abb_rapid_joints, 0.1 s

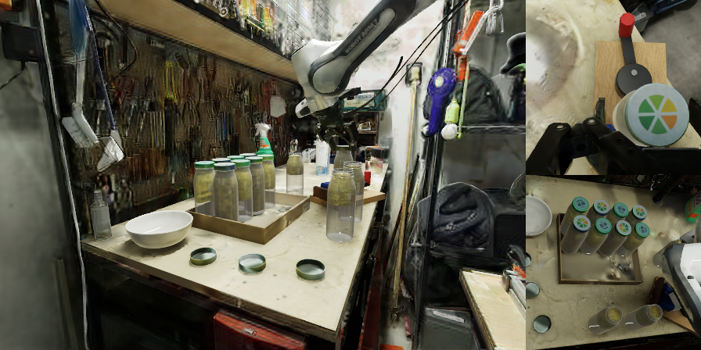R joints -25 12 -3 -108 -35 115 -73, 477 -387 175, -27 -46 -84, -88 48 2, 76. Camera 311 492 262, 46 -87 -19, -88 -47 -1
MoveAbsJ [-25.0,12.3,-2.9,-108.0,-34.8,115.5,-73.2], vmax, fine, tool0;
g_MoveTo 75.8;

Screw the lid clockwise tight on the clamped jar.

MoveAbsJ [-29.9,7.7,-2.5,-111.2,-20.3,121.6,-89.2], vmax, fine, tool0;
g_MoveTo 75.6;
